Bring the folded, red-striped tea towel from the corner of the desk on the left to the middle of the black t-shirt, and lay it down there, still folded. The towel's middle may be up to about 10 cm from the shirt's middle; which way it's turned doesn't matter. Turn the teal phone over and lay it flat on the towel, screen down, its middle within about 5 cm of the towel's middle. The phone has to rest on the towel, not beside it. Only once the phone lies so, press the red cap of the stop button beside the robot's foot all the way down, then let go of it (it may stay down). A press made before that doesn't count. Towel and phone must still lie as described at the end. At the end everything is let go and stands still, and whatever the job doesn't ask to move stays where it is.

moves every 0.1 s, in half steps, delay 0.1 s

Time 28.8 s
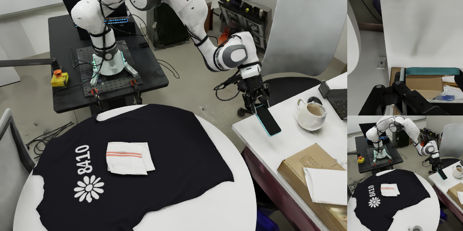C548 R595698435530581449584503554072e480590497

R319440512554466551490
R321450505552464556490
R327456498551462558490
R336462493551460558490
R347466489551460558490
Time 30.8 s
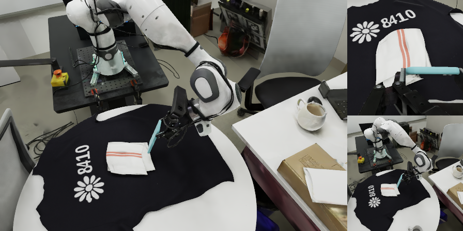C548 R481689404420559506511504599071e460592471

R345498477504472554490
R347498476504472552490
R383514483504476541490
R418528489502482529490
R463542498500486517490
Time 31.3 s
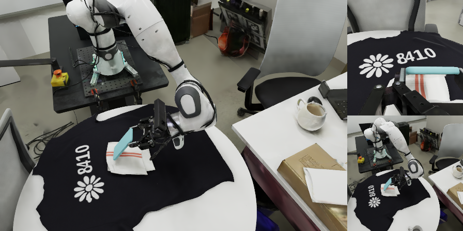C548 R453692398406533496496500600071e458594469

R492546501497490510490
R518544504496492506490
R533540503493496505490
R543538501492498496490
R547542502493498492490
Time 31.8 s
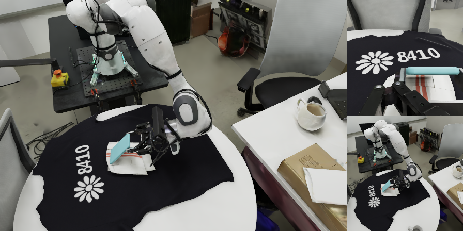C548 R452701398404529492491497600072e460599468

R546546505493500486490
R549554506493502481490
R548562508494502477490
R546566509493504475490
R542570510493504475490
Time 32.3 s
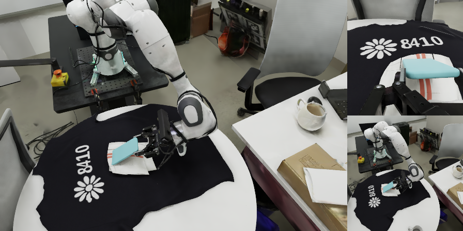C548 R458707397407534490489498599071e462603468

R538570512493504475490
R532568512493506475490
R526566514494506477490
R522560513494506479490
R519554512495506481490
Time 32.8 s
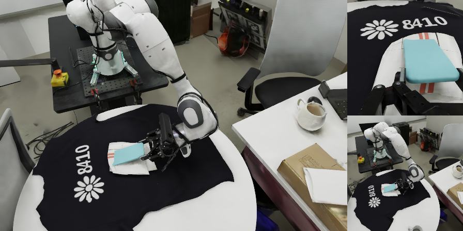C548 R463715397411543489488500599071e462605468

R516544514495506485490
R514534514495506487490
R512528515496506489490
R512524515497506491490
R510522516495506491490
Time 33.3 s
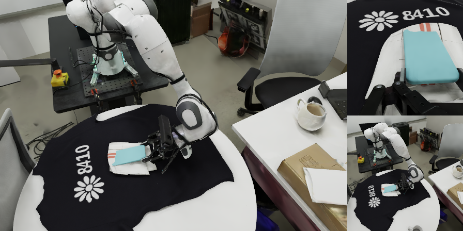C548 R464719397412547489488501599071e461606467

R510520516495506491490
R509520514497504492490
R505514513498504494490
R502510510
R499506509
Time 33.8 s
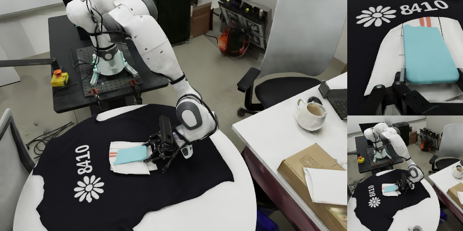C548 R465721398414550490491503599071e461606467

R496504508
R496504508
R496502506
R496502506
R496502506
R496500506503500501517
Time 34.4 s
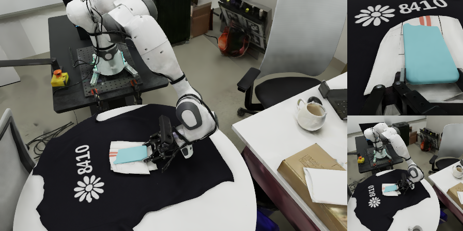C548 R465721398414550490491504600071e461606467

R496500506503500501517
R498498505503500501517
R499496504501498502516
R507460502501498502506
R514424497
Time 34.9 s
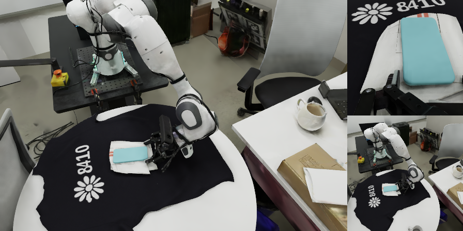C548 R466722400414551491492503600088e461605467

R504390505499508496500
R489360510497518491500
R452342526493540479489
R419334542491556469489
R396334552488568462484
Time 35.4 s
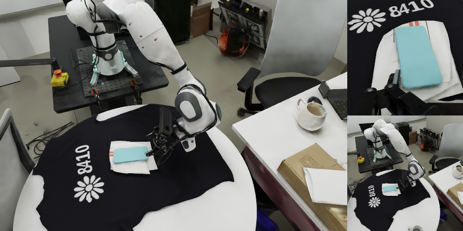C548 R468709402420560501505505600081e456594469

R385340558486572456493
R380352567484572457487
R377362578483570459493
R373380590481568466486
R370394598482566473491
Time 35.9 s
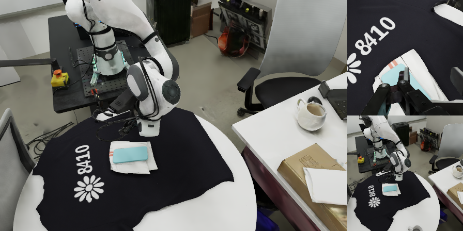C548 R450686409450581530554503584061e434567477

R360412608481566483484
R352424613481564490490
R347434617483564493483
R347440617483564495491
R348442616482564496483
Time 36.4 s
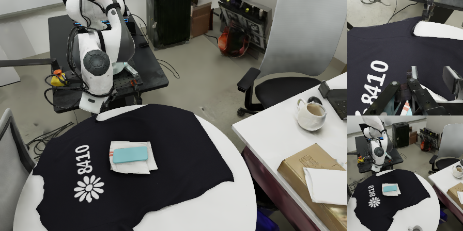C548 R425673425476589538586501550038e419550499

R350442616482562496491
R357444615482562496483
R363448615483562495491
R376462617484560497487
R388474619486556497494
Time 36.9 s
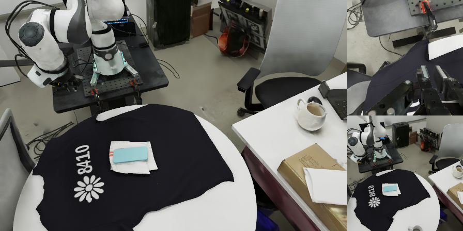C548 R396667444495593536600502508015e413543522

R404494624490554497494
R416508628493550498500
R426524631496548499500
R431534633498546501500
R430538636499544503500
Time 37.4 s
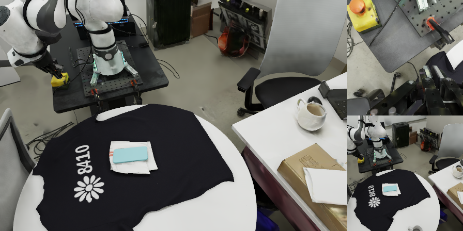C548 R377669466511594531595499469008e412543538

R430540636501544502500
R430540636501544502494
R430540636501544502494
R429542634501542502493
R429542634501542502500
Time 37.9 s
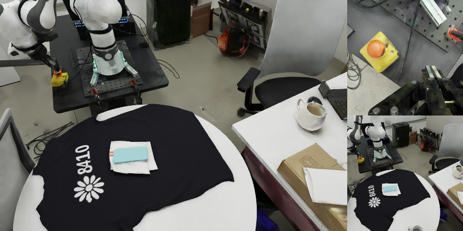C548 R365680491521594526579499439002e413543543

R449528595503528501500
R467512556503512501500
R481500524
R487494511504492501500
R488494509504492501500
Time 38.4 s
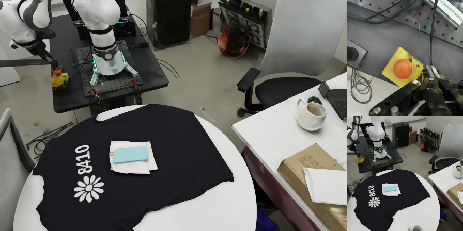C548 R358685504526594521566498425000e413544544

R488492509504492501500
R488492509504492501500
R491492505503494501500
R495492504
R499494503
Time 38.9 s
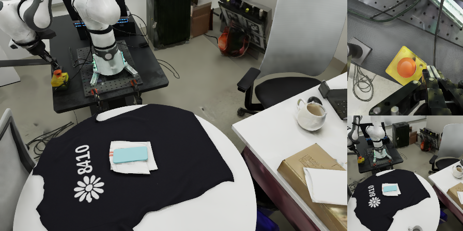C548 R357685505524594523569500427000e413544544

R501494502
R503496503
R503496503
hold
hold
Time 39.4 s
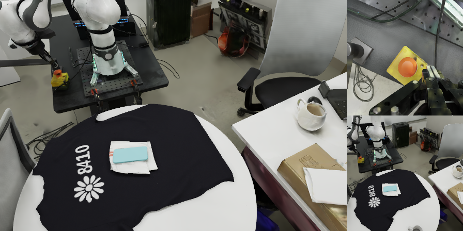C548 R357684505524594524569501428000e412544544

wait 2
R499502503
R496506508
R497508510
R495512510
R496516512
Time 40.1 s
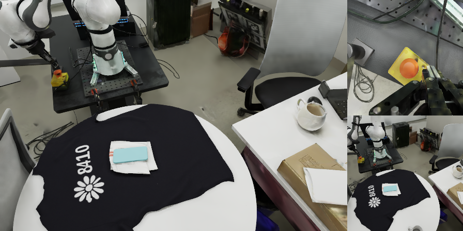C548 R356684506524594524569501428000e412544545

R496518512
R494522513
R495524515
R494526513
R492528513
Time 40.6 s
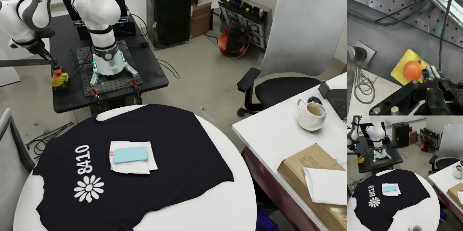C548 R356685508525594525569501428000e412544544

R490530514
R490528514
R490530514
R490530514
R492528513
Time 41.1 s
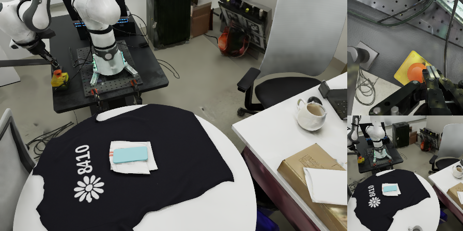C548 R355687510525593525569501428000e410543543

R492530513
R492530513
R491530512
R493532511
R493532511
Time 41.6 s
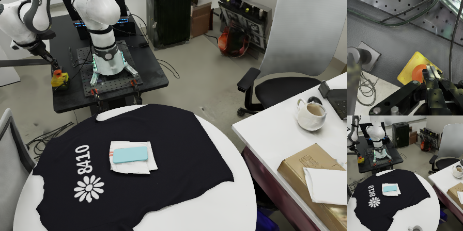C548 R354689512525593525569501428000e408543541

R495530508
R495532508
R496534506
R498534505
R497534503
